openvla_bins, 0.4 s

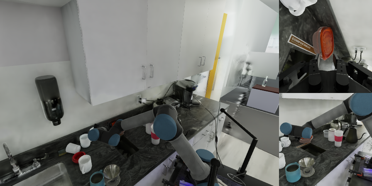R -240 309 1149, 19 15 97, 20 -97 11, 34. Camera 852, 0 -93 -37

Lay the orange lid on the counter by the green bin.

131 135 143 132 127 121 73
